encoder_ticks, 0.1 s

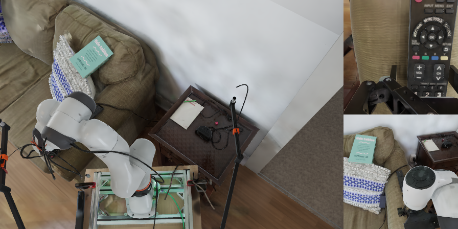R joints 64 29 -3 -132 18 161 83, 249 447 69, -7 5 -100, 64 77 -1, 72. Camera -345 -155 1596, 45 0 -89, -2 -100 -1
2773,2376,2018,541,2254,3881,2992,72

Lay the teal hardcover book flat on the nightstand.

2770,2337,2005,527,2242,3857,2990,73
